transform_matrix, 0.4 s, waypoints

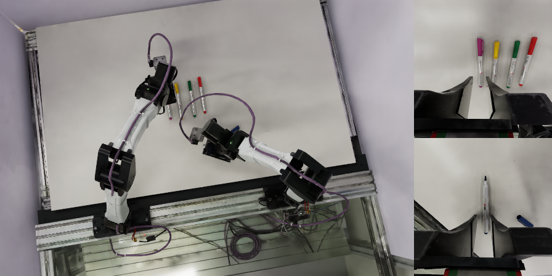R 194 -84 18, 11 28 -95, 91 -42 -2, 26. L 411 89 69, 42 -4 -91, 1 -100 5, 31. Camera 15 5 1390, 17 -3 -99, -16 -99 0
right matrix: 0.401 0.910 0.109 0.194 0.866 -0.415 0.278 -0.084 0.298 -0.017 -0.954 0.018; gripper: 0.026
left matrix: 0.909 0.013 0.416 0.411 0.032 -0.999 -0.038 0.089 0.415 0.048 -0.909 0.069; gripper: 0.031

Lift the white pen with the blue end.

right matrix: 0.410 0.902 0.135 0.200 0.852 -0.431 0.297 -0.078 0.326 -0.007 -0.945 0.004; gripper: 0.025
